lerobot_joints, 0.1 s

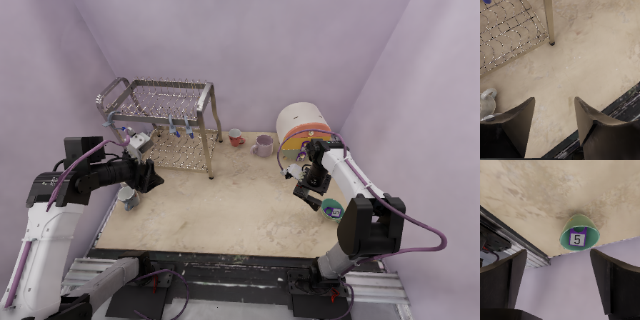R joints 3 94 80 -79 1 -58, 264 -324 142, -6 -3 -100, 87 -49 -4, 88. L joints 4 57 76 -62 31 25, 238 244 307, 66 -47 -58, -58 -81 1, 55. Camera -91 -47 801, 63 4 -78, 4 -100 -1
{"right_j1.pos": 2.6, "right_j2.pos": 94.3, "right_j3.pos": 80.0, "right_j4.pos": -78.6, "right_j5.pos": 1.1, "right_j6.pos": -57.9, "right_grip.pos": 99, "left_j1.pos": 3.8, "left_j2.pos": 56.7, "left_j3.pos": 76.4, "left_j4.pos": -61.9, "left_j5.pos": 31.2, "left_j6.pos": 24.7, "left_grip.pos": 62}

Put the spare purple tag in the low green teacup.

{"right_j1.pos": 4.1, "right_j2.pos": 92.7, "right_j3.pos": 82.1, "right_j4.pos": -79.9, "right_j5.pos": -0.8, "right_j6.pos": -55.5, "right_grip.pos": 100, "left_j1.pos": 3.8, "left_j2.pos": 56.7, "left_j3.pos": 76.4, "left_j4.pos": -61.9, "left_j5.pos": 31.2, "left_j6.pos": 24.7, "left_grip.pos": 62}
